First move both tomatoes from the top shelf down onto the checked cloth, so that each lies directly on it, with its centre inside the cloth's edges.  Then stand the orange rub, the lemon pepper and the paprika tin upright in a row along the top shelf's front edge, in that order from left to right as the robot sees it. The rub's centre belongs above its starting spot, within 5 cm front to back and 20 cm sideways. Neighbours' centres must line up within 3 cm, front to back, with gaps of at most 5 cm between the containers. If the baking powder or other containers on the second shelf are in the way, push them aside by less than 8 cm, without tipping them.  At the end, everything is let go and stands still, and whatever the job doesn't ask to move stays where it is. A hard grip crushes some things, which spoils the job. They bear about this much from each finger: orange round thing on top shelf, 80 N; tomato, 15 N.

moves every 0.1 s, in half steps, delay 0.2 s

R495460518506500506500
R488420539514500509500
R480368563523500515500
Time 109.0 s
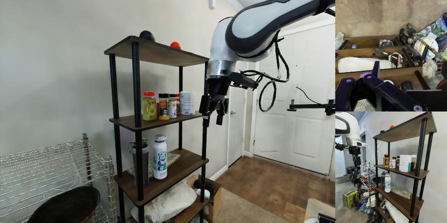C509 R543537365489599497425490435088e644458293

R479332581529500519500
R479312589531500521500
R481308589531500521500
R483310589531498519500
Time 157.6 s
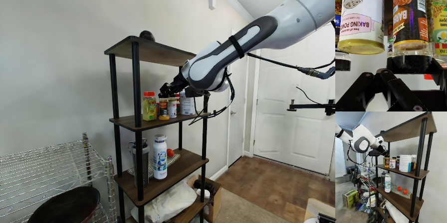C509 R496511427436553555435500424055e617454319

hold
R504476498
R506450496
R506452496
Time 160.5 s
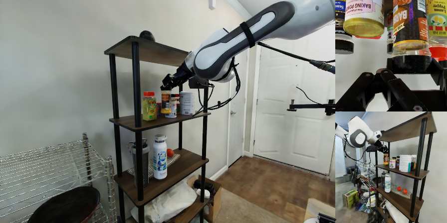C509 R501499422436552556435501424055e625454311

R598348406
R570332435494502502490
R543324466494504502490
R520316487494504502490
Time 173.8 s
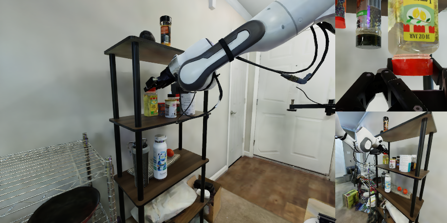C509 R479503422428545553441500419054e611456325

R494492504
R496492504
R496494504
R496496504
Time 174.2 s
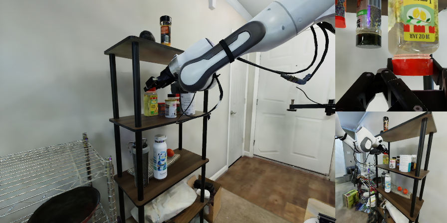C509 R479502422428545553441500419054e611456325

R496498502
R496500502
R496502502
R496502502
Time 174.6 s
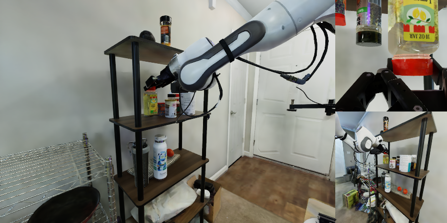C509 R478501423428544553441500419054e611456325

R496502502
hold
hold
hold
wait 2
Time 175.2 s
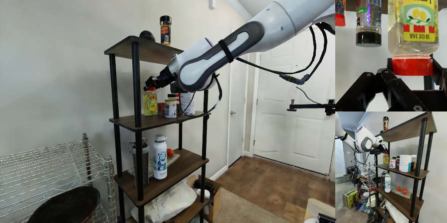C509 R478502423428544553441500419054e611456325

hold
hold
R533488471
R564476441
R606464408
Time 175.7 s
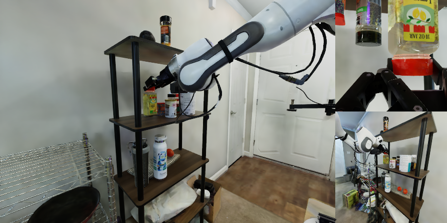C509 R478501423427544553441500419054e613456324

R643456378
R667438371
R679430371498502494490
R672404405496504494490
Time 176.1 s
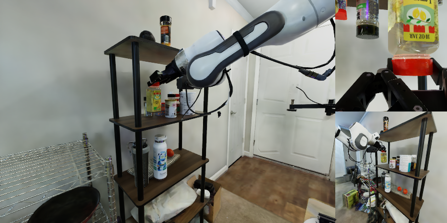C509 R486494414426541553442500419054e621454317

R660382436494506494490
R635362479494508494490
R612352508494510494490
R591344528496508494490
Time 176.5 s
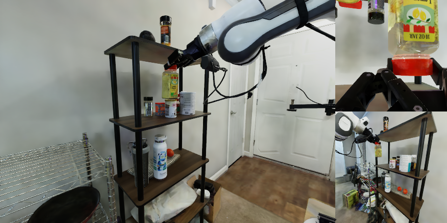C509 R506476403427541555440500420054e642456301

R576338541496508492490
R570336549496508492490
R566334551496508492490
R558332558498508492490
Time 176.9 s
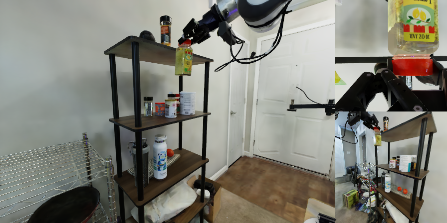C509 R521450406430540559435499424054e650458296

R550334562498506490490
R517358579498504490490
R488380597496502490490
R440430612496498492490
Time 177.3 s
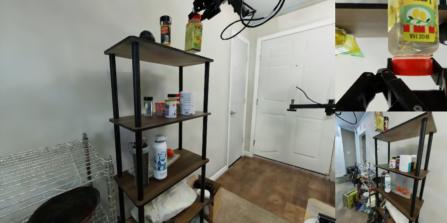C509 R532423413434540563431499428054e647457300

R407466622496494492490
R390506614496492492490
R392528602496490494490
R421544567498490494490
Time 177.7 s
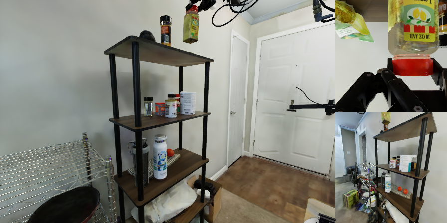C509 R527411427436541565429499430054e634454311

R451552538500492496490
R476532513500492498490
R494516498500492500490
R502504492500492500490
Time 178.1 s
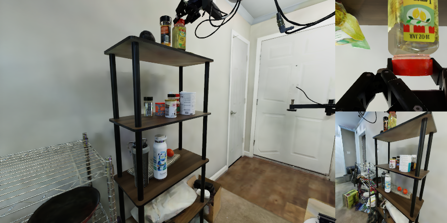C509 R515419439436544563430500429054e623454321

R504502490500494500490
R504504490500494500490
R504504490500494500490
R504504490
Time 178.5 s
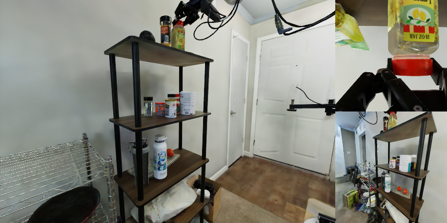C509 R515420440436544563430500429054e622454321

R504506492
R504506494
R502506496
R502504498
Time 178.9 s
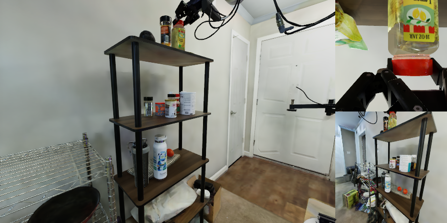C509 R515420439435544562432500427054e623454321

hold
hold
hold
hold
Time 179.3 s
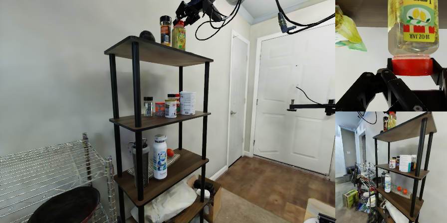C509 R515421438434544561432500427054e624454321

R498498502500500500522
R498498500500500500522
R498498502500500500522
R498504500498500498514
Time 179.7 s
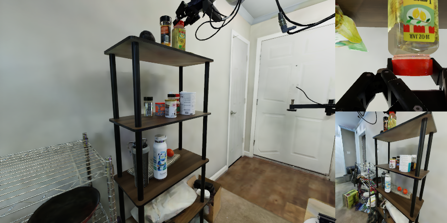C509 R515420438434544562432500427058e624454320

R498506502498500498506
R496508502
R496508502
R498508502
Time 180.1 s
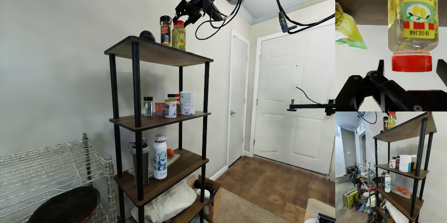C509 R516419438434543562432500427076e624454320

R498508502
R498506502
R498504502
hold
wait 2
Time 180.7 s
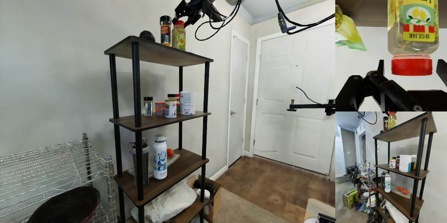C509 R515421438434544561432500427076e624454321

R531496473
R560496446
R587514413
R606536388500504498500
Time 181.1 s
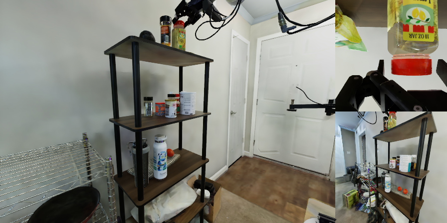C509 R516420438434544561432500427076e625454319

R585590383498510496500
R556634390498516496500
R514678407498522498500
R485702427500526498500
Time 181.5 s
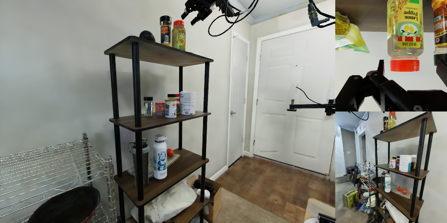C509 R526422426435545561431499427076e635454309

R472714437502528498500
R470712443504530500500
R472706445504530500500
R476700445504528500500
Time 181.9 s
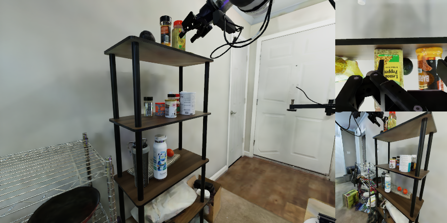C509 R522449416443548566424499435076e639456297

R476690447504528500500
R478682449506528500500
R472668453506528500500
R468656459506528500500
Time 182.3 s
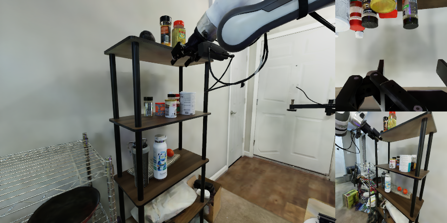C509 R514478409452551572417499445076e631458287

R459640468504530498500
R451628474504530498500
R449608482502530496500
R450592490502528496500
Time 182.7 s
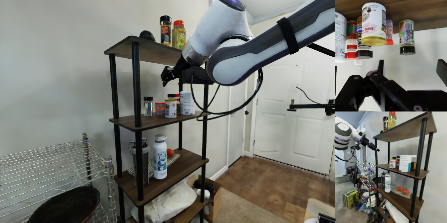C509 R504503402463553576410498457076e616462279

R470558499504522496500
R490532504506516496500
R506516508506510496500
R514512507506508496500
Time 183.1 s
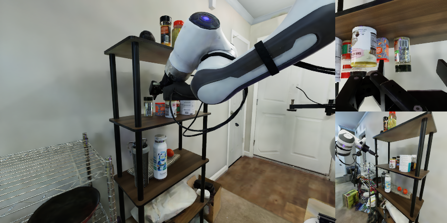C509 R496513400470555578406498466076e606465277

R514514507506506496500
R514516505506506496500
R512516506506504496500
R510514502504504498500
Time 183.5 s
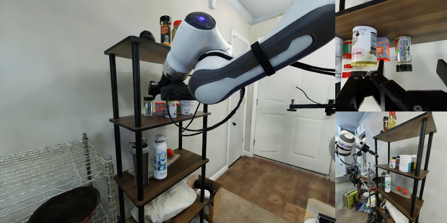C509 R496512400471554579406498467076e604466277

R510510500
R508504498
R504502498
hold
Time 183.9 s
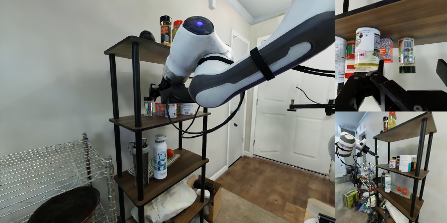C509 R497514401474553580405500469076e603467276

hold
hold
hold
R489520528502494502493
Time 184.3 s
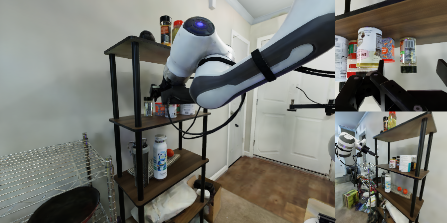C509 R498514401474553581405500470076e603467275

R480540559506490502493
R471558583508488504495
R468568597508486506500
R464566599506486506500
R460560596504486506500
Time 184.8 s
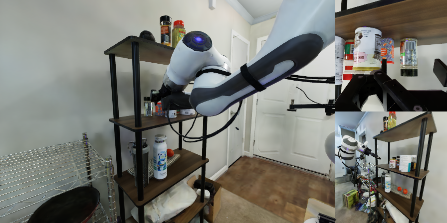C509 R497519408472550582406502467069e596469278

R453544590504488506500
R445530586502490506500
R449516580502494506500
R455508576502496506500
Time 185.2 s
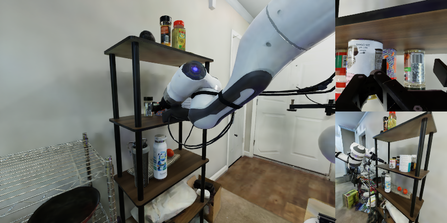C509 R494532424468548582407502463069e582473289

R480494559502500506500
R502486542502502504500
R519480529504504504500
R527480521504506504500
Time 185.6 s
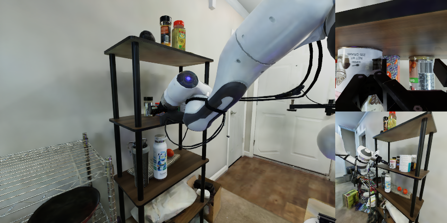C509 R492536434469548582407501464069e575475297

R537480523504508504500
R547482524504510504500
R537482517504506504500
R520484509504504504500
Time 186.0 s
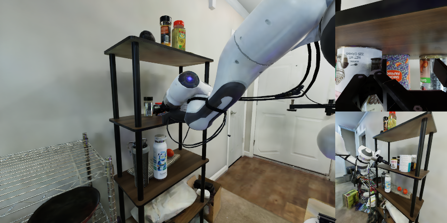C509 R496536437471548583406501467069e575475298

R506482502
R500482498
R498482496
R498482496
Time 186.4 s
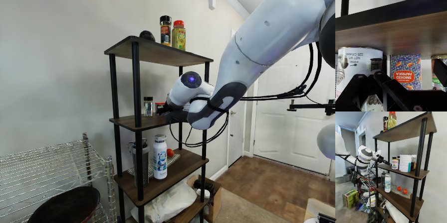C509 R500536439474548584405501469069e575475298

R498484496
R498490498
R500494498
R500498500
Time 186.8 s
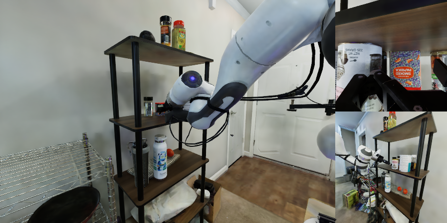C509 R500534439473546585405500469069e575475297

hold
hold
hold
R490500512
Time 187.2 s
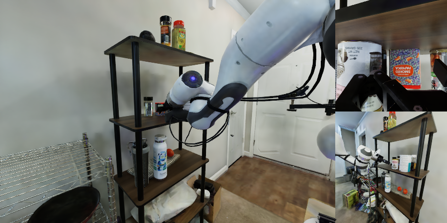C509 R500533438473545585405500469069e574476296

R483500523
R475498535498498500500
R466498543
R462496548
R462496550498496498500
R462494550
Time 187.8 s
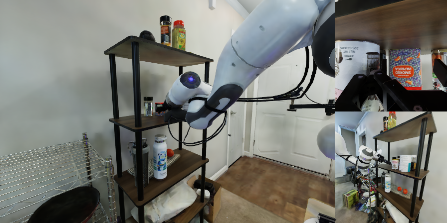C509 R498534442473545585405500469069e573476299

R464494549498494498500
R466494549
R468492549
R470492547
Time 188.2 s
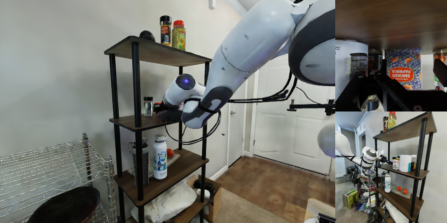C509 R495535448472545585405500469069e570478305

R472490545
R474490543
R476490541
R479486531
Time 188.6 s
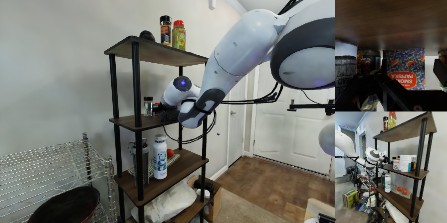C509 R492536454472545585405500468069e568479311

R483484521
R484482513
R486482509
R488484506
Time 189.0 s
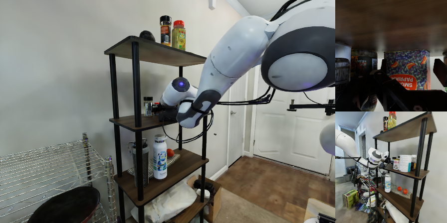C509 R491537457471545585405500468069e567480315

R490486506
R494490502
R498494500
hold
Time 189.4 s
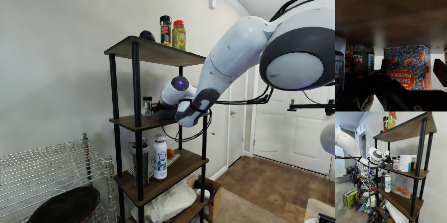C509 R489535458471545584406500467069e568480317

hold
R502506498
R502506500
R502504500
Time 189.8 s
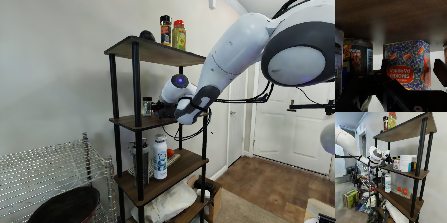C509 R489534458470546584406500467069e569479317

R502504500
R502504500
R502504500
R502504500
R502504500
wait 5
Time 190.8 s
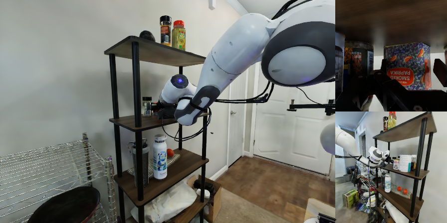C509 R489535458471546584406500467069e569479317

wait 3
R500496500
R500496500
R500496500502500502515
R500496500502500502515
R500496500500500502512
hold
